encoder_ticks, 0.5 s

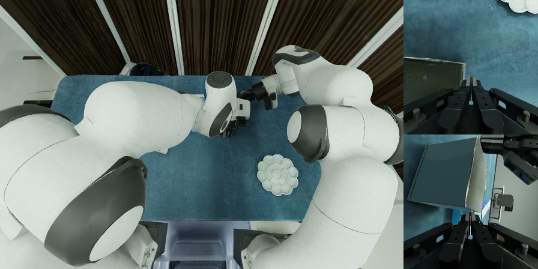R joints -5 49 0 -90 58 92 80, 590 -95 99, -29 88 -37, -15 34 93, 1. L joints -21 17 -12 -129 -10 151 23, 455 -79 111, -1 -17 -99, -100 5 0, 1. Camera 115 0 870, 38 3 -92, 7 -100 0
1986,2604,2048,1026,2708,3090,2961,1,1804,2239,1907,575,1929,3761,2312,1

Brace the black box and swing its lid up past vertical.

1984,2618,2051,1029,2704,3076,2961,0,1808,2203,1913,598,1931,3706,2307,0
